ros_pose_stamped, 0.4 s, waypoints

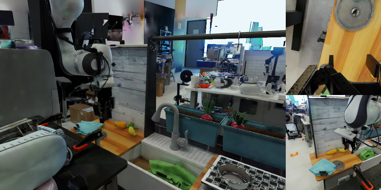R 518 51 121, -1 -1 -100, 95 30 -1, 56. Camera 23 -598 459, 74 62 -26, 64 -77 0
pose: {position: {x: 0.5184, y: 0.0513, z: 0.1211}, orientation: {x: 0.592, y: 0.806, z: -0.006, w: 0.000}}
gripper: {position: 0.0563}

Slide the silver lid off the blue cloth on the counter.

pose: {position: {x: 0.5196, y: 0.1367, z: 0.1160}, orientation: {x: 0.612, y: 0.791, z: -0.002, w: -0.002}}
gripper: {position: 0.0561}
